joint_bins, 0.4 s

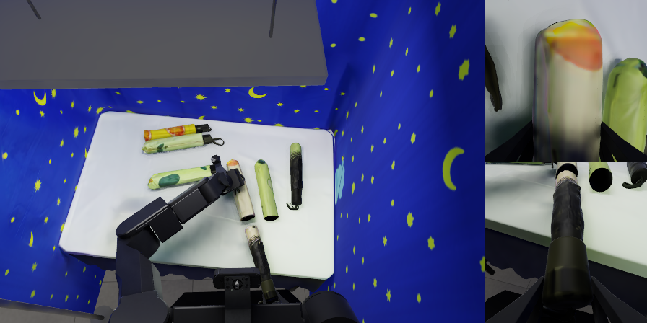R joints 54 15 27 -118 6 -18 -3, 111 -112 33, 88 21 -42, 24 -97 0, 43. L joints 48 -15 -66 76 108 49 -22, 523 -8 36, 38 -45 -81, 20 -81 55, 55. Camera -7 2 1287, 44 -3 -90, -3 -100 1

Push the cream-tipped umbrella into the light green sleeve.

128 128 128 128 128 128 128 0 128 128 128 128 128 128 128 179
